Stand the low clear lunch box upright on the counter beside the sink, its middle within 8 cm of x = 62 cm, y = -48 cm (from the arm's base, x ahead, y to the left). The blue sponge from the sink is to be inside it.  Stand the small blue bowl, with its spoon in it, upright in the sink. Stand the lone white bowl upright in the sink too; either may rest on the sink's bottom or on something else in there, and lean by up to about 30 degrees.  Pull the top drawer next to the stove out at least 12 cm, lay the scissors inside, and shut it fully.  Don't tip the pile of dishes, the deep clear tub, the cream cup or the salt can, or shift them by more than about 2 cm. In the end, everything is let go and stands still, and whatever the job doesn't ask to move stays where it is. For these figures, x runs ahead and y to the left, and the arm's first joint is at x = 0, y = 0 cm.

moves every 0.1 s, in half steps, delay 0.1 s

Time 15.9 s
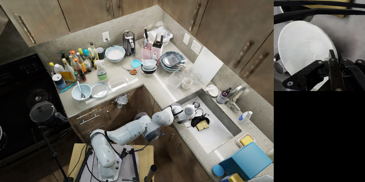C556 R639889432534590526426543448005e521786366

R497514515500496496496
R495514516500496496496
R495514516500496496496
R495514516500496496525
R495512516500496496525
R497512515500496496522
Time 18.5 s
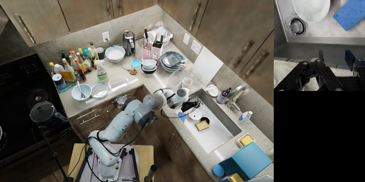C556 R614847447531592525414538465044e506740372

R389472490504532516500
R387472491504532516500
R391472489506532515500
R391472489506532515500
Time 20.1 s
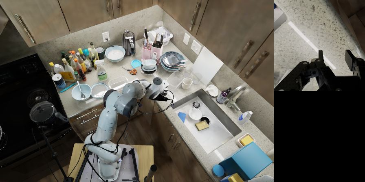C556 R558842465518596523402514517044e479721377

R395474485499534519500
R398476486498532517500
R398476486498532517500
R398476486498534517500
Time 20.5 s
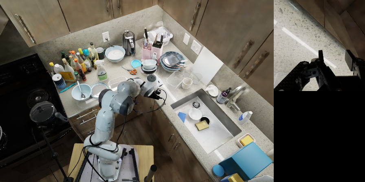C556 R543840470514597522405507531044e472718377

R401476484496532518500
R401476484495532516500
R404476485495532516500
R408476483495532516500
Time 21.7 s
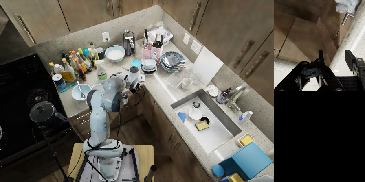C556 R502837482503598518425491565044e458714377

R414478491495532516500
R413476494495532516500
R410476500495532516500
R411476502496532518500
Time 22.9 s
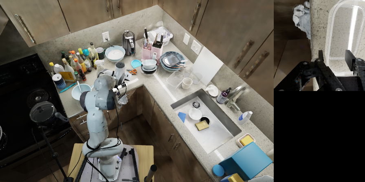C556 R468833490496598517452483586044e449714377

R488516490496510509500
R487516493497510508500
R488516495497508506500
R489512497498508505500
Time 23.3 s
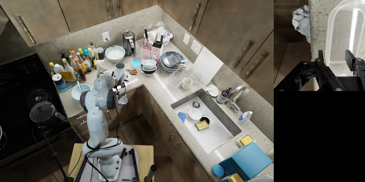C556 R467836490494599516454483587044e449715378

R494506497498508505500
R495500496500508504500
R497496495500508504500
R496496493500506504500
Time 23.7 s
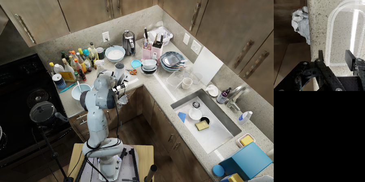C556 R466838491494599515454484587044e448716379

R498496492500506504500
R498496492500506504500
R500496491
R502496490
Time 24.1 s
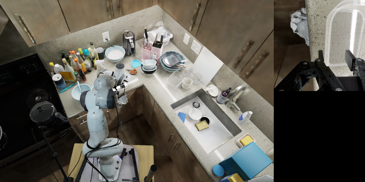C556 R466837491493599516456483588044e448716379

R502496490
R502496490
R502496490
R500496491
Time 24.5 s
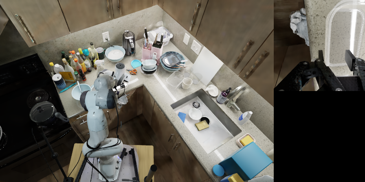C556 R466837491493598516457483589044e449716379

R498496492
R497496495
R498498496
hold
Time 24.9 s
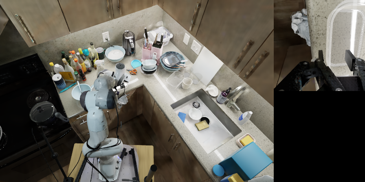C556 R466837490493598516458483589044e449715379

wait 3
R499526507
R498546514
R499548516
R498558522
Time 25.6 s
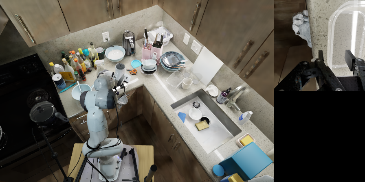C556 R466839489492599515458483589044e448715379

R499558528
R496554531
R497546533504496500500
R498540535504494500500
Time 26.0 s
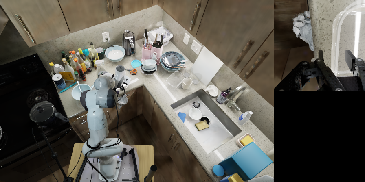C556 R465845488493599514459485590044e448718382

R500534534504496500500
R500532534
R501532531
R501532531
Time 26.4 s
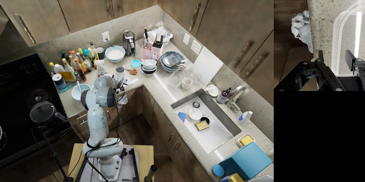C556 R465849489493599514458485589044e448720384

R500532530
R500526530
R501520529
R501516529504496503460
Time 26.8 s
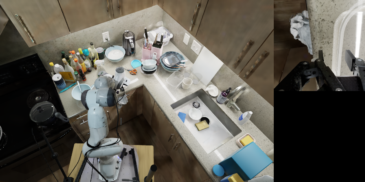C556 R465851490493599514458485589044e447721385

R500512527504496503460
R502512526504496503460
R502512521503498501471
R504510516503498501481
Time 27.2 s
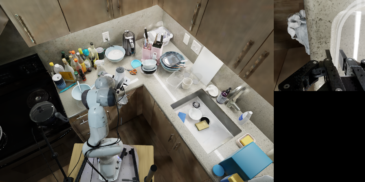C556 R464852492492599514457484589014e448722387

R503506510502498499491
R501504502500500500494
R499504498500500500494
R499504498500500500494
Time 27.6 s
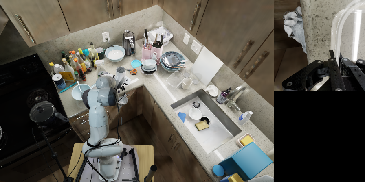C556 R465852494492598516457483588006e449723387

R499504498
R499504498
R499504498
R499504498
R501474497
R503442496
R528414488497514499494
R552388479497526499494
R580398467495540498494
R590422457493546499494
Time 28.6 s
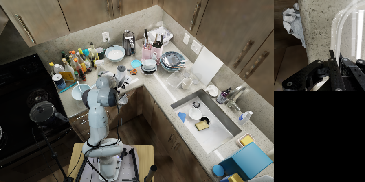C556 R469846495493598517463481591006e449722386

R573450455493540499494
R571470450491540500494
R572478447491544500494
R561476452491538500494
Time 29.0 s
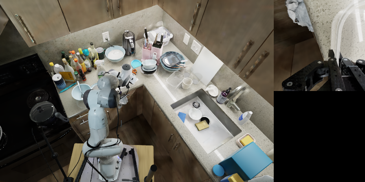C556 R482841492497598517482482597006e451719383

R570474452491540500494
R575474454492544502494
R566474459494538501494
R573476458494542501494
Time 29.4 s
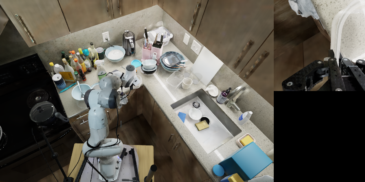C556 R493841488500599516500484599006e453719383

R576478456494544501494
R564478462494540501494
R570480461494542501494
R574480461494546501494
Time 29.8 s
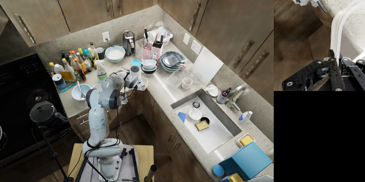C556 R505841484503599515519485597006e455719383

R564482467495540503494
R571480467496542502494
R577480471498544501494
R567478476498540501494
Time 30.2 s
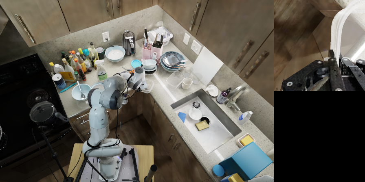C556 R516841480506599513537485592006e456720383

R572478478501542502494
R577480478501546502494
R565480482501540502494
R573480480501544502494
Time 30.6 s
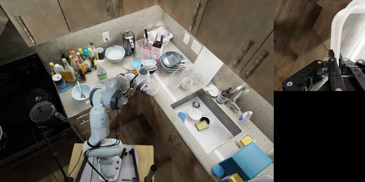C556 R527841476509599513554484583006e458721384

R577480480501546502494
R568478483501542502494
R574480482499542503494
R577482480499546503494
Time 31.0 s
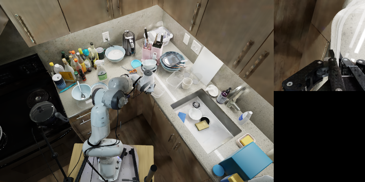C556 R538841473513599512569483570006e461723386

R569482484499540503494
R557504488500534500494
R541520492501528502494
R531530495499524503494
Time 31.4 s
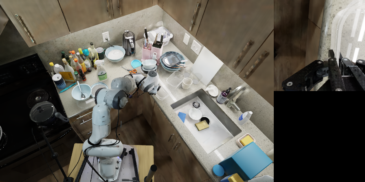C556 R548842470514598510579482559006e463725388

R529528499500520500494
R524516503502516499494
R517508507502512499494
R510500511503510501494
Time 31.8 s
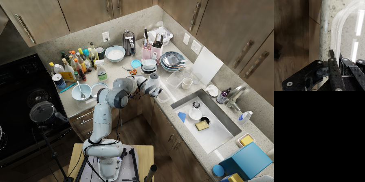C556 R552850468515599507584484552006e465731392

R506496512504508500494
R505494513504506500494
R503498510503506501494
R501504506
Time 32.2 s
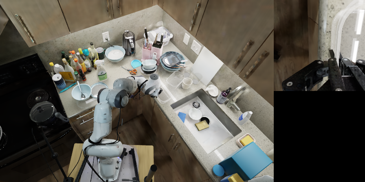C556 R552852468515599508585483551006e466732393

R501508506
R502508504
R501508502
R501508502
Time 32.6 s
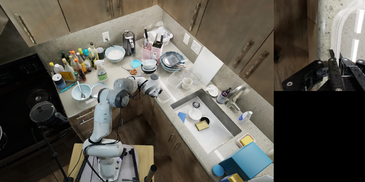C556 R553852469515599508585483550006e466733393

R499506503
R499506503
R498506501
R498506501
R498506501
R498506501500504500531
R498506501500504500531
R498506501500504500528
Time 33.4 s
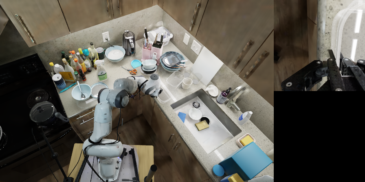C556 R553853469515599508585483550014e466733393

R502496504503504501518
R503456505503504501509
R503420505
R506390499501504502540
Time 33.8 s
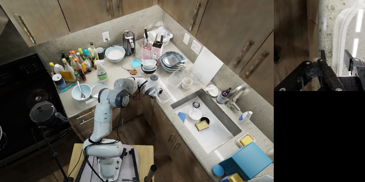C556 R553854469516598508586482549037e466734393

R506368486500506504540
R527392466499516507540
R544424450499526512540
R550460445497528511530
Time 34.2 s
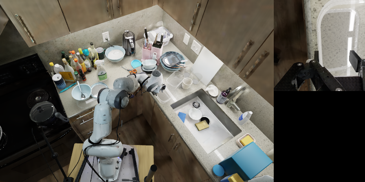C556 R557840470516598511588481543063e467729390

R562484443498532513520
R567496447500534513511
R565498457499532512500
R569500459501534511500
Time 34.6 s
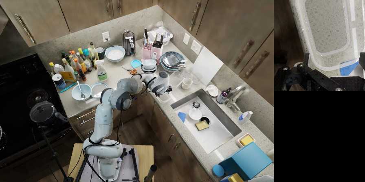C556 R568837462513599510595485528088e472729388

R573500462502536512500
R568500467501534511500
R572500465502534512500
R575498463502534512500
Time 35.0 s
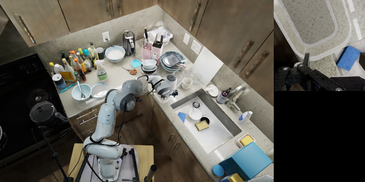C556 R579838456510599510599489510088e479732388

R569498468501532511500
R573498466499534512500
R575498467500534513500
R570498470501532511500
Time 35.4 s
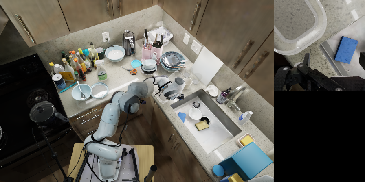C556 R590839450507599511600494492088e486737387

R575498467501534511500
R577500466502534512500
R571500472502532512500
R569516473501532511500
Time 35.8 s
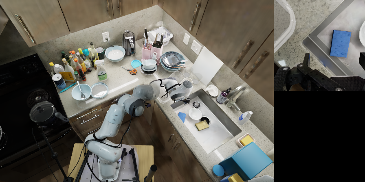C556 R602840443504599512597499475088e495743385

R568530476503530510500
R561540482503528510500
R547558487503522510500
R535570493500518509500
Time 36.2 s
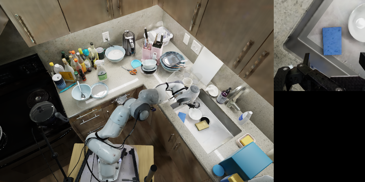C556 R613845437502599514591504459088e503752383

R526574498499512507500
R513580504500508504500
R505582509
R501578511
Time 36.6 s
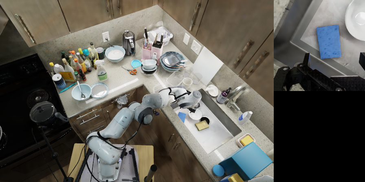C556 R616857435500599514588506453088e509761381

R502578512
R504580512
R503576510
R505568509
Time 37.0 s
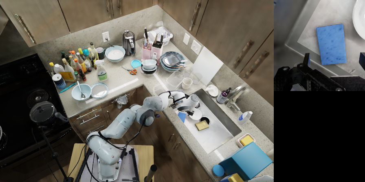C556 R615871435499599514588508452088e511769381

R505556509
R506544511
R506532511
R506522511
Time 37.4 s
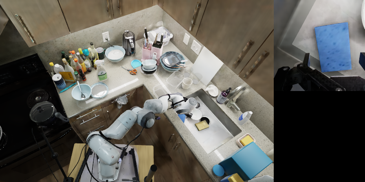C556 R615883434499599513587507452088e512777380

R504516512
R504512512
R504510512
R504510512
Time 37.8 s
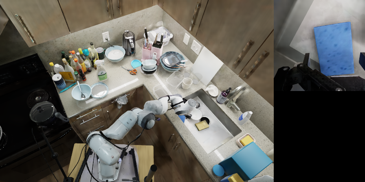C556 R614888434499599514587507452088e512780380

R504510512
R506508511
R506502511
R506496511
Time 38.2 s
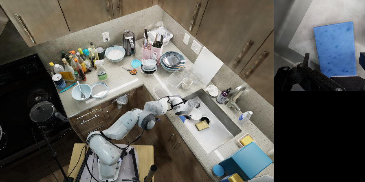C556 R614890434499599514587507452088e513782379

R506492511
R504490512
R504490512
R503492510
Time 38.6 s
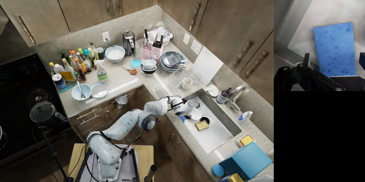C556 R615890434499599514588507452088e513783379

R501496506
hold
hold
hold
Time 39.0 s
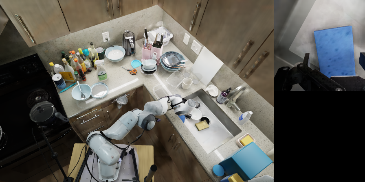C556 R615890436500599515588507452088e513783379

hold
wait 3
R504500491
R509504482
R508514480
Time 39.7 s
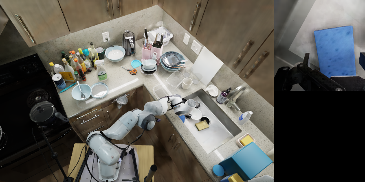C556 R615890435500599514588507452088e513783379

R507526483
R502534487
R501538493
R501528497
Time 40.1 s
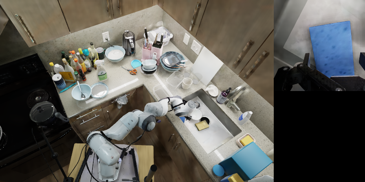C556 R615893433499599514587507452088e514785378

R503524501
R504520503
R505518502
R505518502
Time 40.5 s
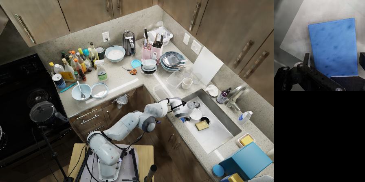C556 R615897432499599513588507452088e514788377

R505520502
R505520502
R505516502
R503512501
